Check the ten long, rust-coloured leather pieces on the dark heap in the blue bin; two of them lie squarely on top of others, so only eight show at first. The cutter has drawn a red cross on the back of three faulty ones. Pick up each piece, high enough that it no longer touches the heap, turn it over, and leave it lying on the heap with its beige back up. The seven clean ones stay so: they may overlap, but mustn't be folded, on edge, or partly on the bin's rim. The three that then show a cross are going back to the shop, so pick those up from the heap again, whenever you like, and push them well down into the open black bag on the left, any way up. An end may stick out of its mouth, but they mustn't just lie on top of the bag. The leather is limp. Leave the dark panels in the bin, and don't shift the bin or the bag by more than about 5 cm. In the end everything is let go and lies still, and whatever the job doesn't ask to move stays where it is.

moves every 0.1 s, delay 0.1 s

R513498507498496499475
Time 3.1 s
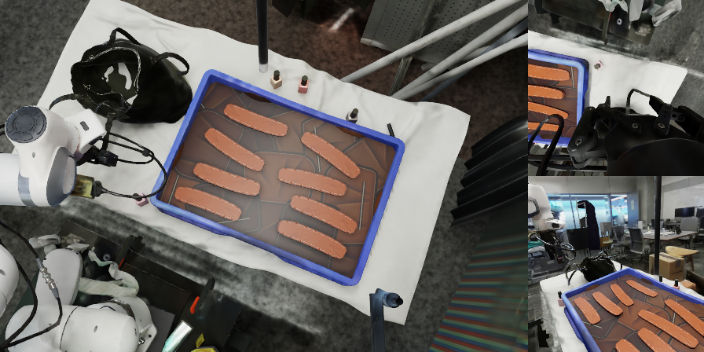C578 R392773316496600509402494517087e397659201

R526497514497492498475
R526497514497493498479
R534496520495491498488
R538496523494489497500
R542495526493487496500
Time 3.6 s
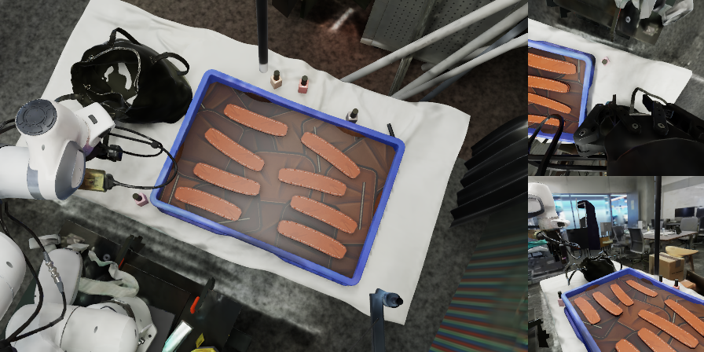C578 R399772318497600507401497510062e398659205

R546496528492486496500
R548497529492484496500
R546498529492484496500
R546499529491483496500
R547500530491482495500
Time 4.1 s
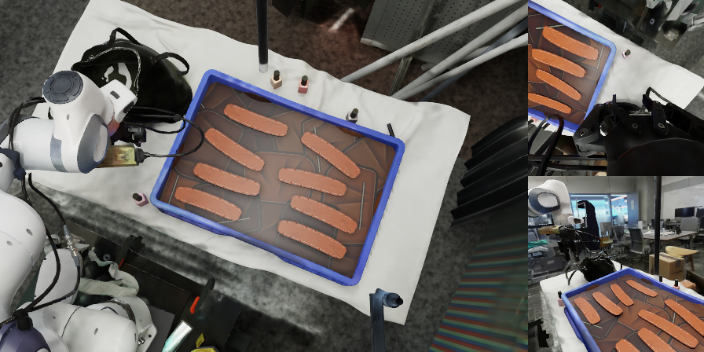C578 R414771326502600500400502493062e401658217

R539500526492484496500
R540502526491483496500
R542503526490481495500
R545505527490479494500
R546507528489477494500
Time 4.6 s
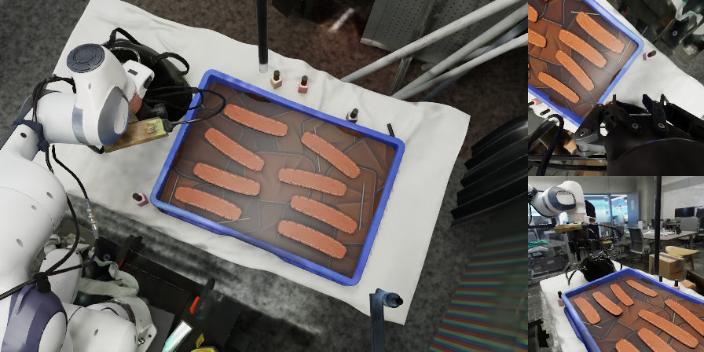C578 R428772334509599492404506471062e405659230

R545510528489477494500
R544511528489477494500
R543513527489477494500
R543514527489477494500
R543515526489477494500
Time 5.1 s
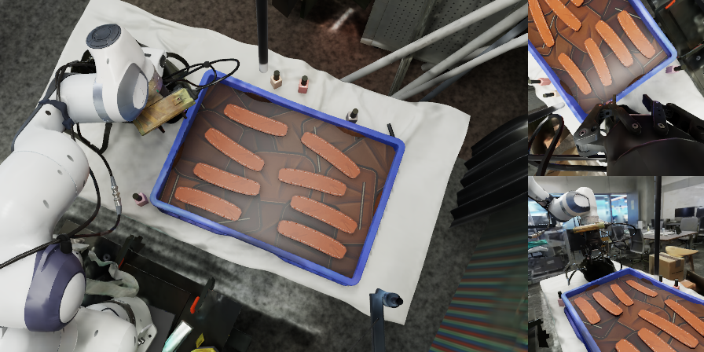C578 R442777341520597485417509445062e409663244

R544516526489477493500
R545518527489477493500
R545519527489477493500
R545521528490478494500
R546521529491479494500
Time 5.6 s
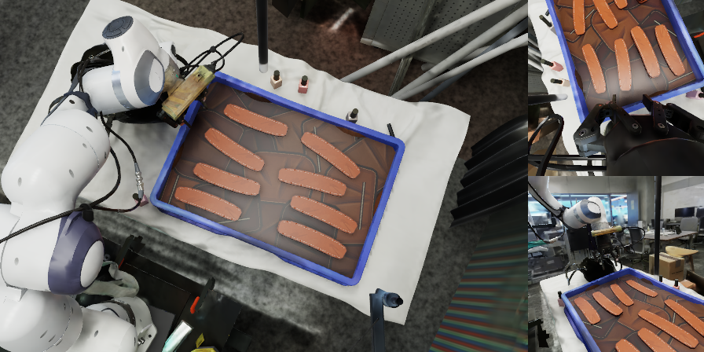C578 R456784348533592481437507423062e412669256

R538516526493483496500
R534517525495486497500
R529516523496488497500
R526515521497489497500
R522512519498491498500
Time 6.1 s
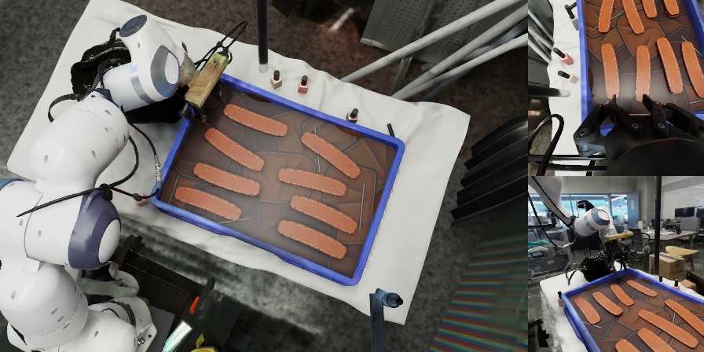C578 R467791354541589480453502412062e416675265

R519510517499493498500
R518508515499494499500
R516506514500495499500
R515506513500495499500
R515505512500495499500
